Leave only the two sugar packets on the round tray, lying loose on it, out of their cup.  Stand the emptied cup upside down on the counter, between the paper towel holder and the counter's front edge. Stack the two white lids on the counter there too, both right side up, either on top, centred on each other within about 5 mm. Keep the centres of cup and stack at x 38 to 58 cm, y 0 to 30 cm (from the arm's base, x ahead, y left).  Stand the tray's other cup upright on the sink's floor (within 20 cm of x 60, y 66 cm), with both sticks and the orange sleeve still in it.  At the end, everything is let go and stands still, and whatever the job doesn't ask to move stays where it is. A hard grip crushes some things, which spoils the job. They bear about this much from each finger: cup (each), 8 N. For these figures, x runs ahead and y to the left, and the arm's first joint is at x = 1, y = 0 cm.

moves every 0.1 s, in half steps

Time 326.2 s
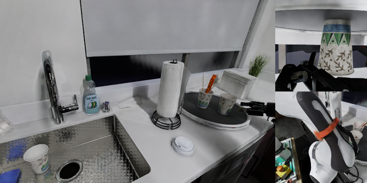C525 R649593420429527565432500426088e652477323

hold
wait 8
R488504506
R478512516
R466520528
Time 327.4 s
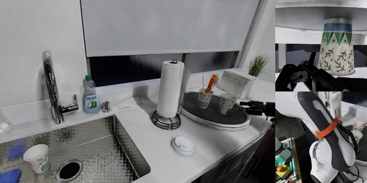C525 R648592422429527565432500427088e651477324

R458530537
R466532534
R470536534
R476536532
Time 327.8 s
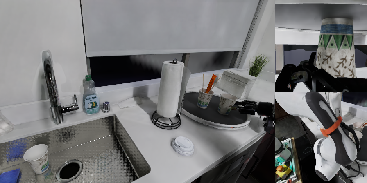C525 R642594425429525565432499426088e649479326

R480534532
R484530528
R486528524
R488526522
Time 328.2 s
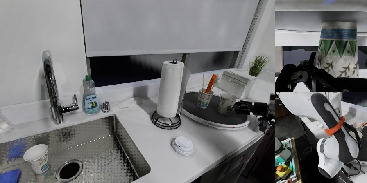C525 R640596428429526565432499426088e648481328

R488526522e484518518
R486526522e482518518
R486526522
R490524518
